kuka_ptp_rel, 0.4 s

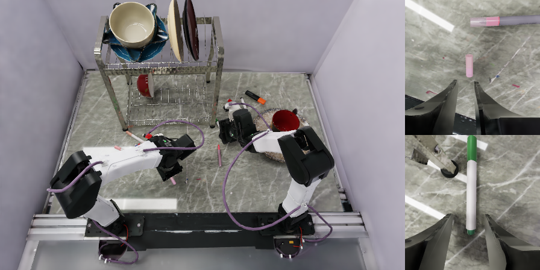R joints 25 104 46 17 -3 4, 382 -108 21, 67 38 -64, 43 -90 -9, 45. L joints -52 87 56 -57 -20 -82, 176 118 66, 29 16 -94, 51 -86 1, 24. Camera -172 20 956, 50 -3 -87, -1 -100 2

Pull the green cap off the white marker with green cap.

R: PTP_REL {A1 0.06, A2 0.68, A3 -0.79, A4 1.80, A5 0.30, A6 0.12}
R: GRIP(0.0)
L: PTP_REL {A1 0.48, A2 -1.61, A3 -1.44, A4 5.24, A5 -0.81, A6 0.57}
L: GRIP(61.2)
